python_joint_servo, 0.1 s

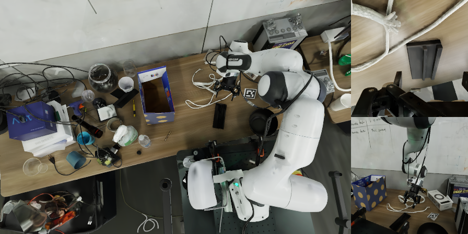R joints -14 63 15 -88 -8 114 -157, 487 24 77, -59 14 -79, -33 -94 7, 89. Camera 74 339 1309, 25 -1 -97, -7 -100 0
arm.servo_j([-0.246, 1.108, 0.259, -1.540, -0.136, 1.989, -2.741])
arm.gripper.move(0.089)

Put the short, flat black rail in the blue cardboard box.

arm.servo_j([-0.293, 1.220, 0.326, -1.392, -0.202, 1.894, -2.831])
